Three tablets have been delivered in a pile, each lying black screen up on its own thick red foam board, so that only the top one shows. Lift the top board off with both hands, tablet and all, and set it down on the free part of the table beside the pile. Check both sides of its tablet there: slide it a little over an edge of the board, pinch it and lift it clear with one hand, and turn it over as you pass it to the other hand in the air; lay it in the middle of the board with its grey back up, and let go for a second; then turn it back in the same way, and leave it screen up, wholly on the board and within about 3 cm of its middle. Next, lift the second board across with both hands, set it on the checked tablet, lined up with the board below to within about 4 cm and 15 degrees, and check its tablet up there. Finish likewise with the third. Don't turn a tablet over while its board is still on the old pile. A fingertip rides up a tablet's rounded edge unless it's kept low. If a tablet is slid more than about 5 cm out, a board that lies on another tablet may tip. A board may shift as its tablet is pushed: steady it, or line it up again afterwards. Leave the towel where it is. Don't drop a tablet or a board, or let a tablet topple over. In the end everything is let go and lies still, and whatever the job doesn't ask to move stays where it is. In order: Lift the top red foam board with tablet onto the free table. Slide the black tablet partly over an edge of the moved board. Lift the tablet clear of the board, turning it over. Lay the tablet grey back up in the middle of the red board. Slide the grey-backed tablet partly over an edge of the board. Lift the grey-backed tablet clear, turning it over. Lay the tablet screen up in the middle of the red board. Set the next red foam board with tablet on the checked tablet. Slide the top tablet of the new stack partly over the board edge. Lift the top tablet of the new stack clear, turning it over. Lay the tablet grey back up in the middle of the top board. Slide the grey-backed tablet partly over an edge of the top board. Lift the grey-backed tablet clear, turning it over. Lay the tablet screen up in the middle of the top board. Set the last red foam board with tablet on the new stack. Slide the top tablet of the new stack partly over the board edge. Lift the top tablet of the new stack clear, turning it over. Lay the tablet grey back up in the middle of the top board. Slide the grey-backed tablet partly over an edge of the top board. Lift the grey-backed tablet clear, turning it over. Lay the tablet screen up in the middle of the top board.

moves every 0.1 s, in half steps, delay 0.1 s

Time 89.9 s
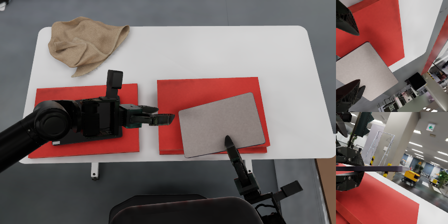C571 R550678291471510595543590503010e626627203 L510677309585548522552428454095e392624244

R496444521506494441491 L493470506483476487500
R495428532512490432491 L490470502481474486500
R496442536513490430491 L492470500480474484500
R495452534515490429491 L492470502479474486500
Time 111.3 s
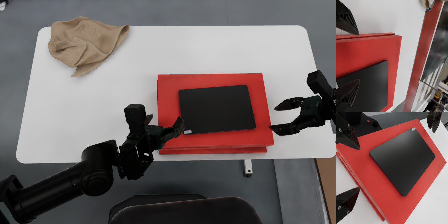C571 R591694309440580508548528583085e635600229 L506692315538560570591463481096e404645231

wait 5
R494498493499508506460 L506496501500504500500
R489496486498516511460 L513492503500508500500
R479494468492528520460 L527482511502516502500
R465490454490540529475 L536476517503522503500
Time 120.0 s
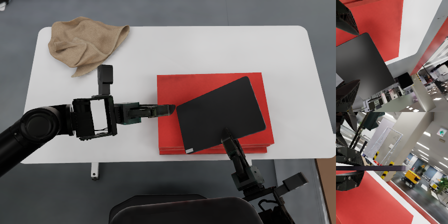C571 R545665294470516594564576507010e629622217 L510663310586542530550418471096e390626238

R525430548530496391491e532414516 L490478492477474487500
R516438546524494415491 L492478492479476486500
R499462535517490429491 L502482491479478486500
R497474533518490431491 L511486494479478488500
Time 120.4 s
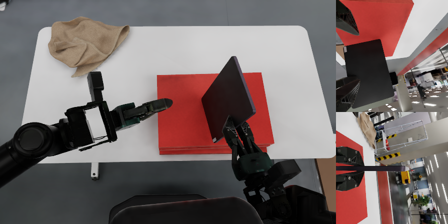C571 R548656302479521595598507520010e635608220 L509657310584538540543410497096e388627231

R497486533520490432491 L525492494483480489500
R495492534522490432491 L538494496485484489500e530548489
R495504534522492434491 L534498495488490492500e529544494
R493506532523492436491 L522498499492492493500
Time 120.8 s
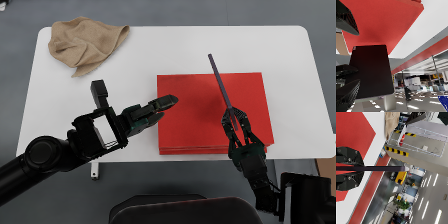C571 R548658308482519597585454525010e634608223 L515656309581537545536407512096e391632229

R489518527523492438491 L507498505
R489526523524492440491
R488538519520492442491
R492540518519492447491e470558513
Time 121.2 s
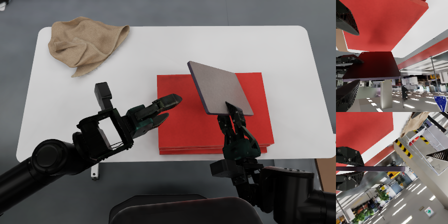C571 R547664313483512598553418519010e630618228 L516656309581536546534407513096e393635229

R493526514516494462491e477544507
R497520505511498475491
R497508503506500489491
R497498503
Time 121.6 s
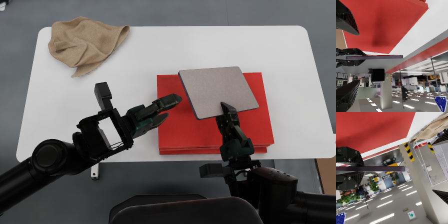C571 R546669315482509598535407515010e626624230 L516656309581537546534407513096e393635229

R500492502
R502490502
R502490502
R500492502
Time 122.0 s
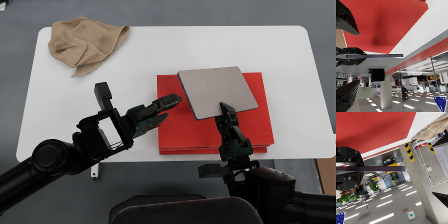C571 R546669315482508598535407514010e626625230 L516656309581537546534407513096e393635229

R500494502
hold
hold
hold
